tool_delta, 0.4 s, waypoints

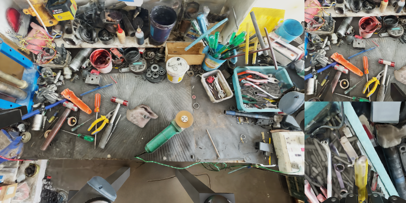R 600 703 202, -10 98 18, -48 11 -87, 14. L -371 367 88, 2 87 49, 100 -1 -2, 88. Camera 795, -1 96 28, 100 1 0

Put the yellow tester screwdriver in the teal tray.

R526498497500498490486
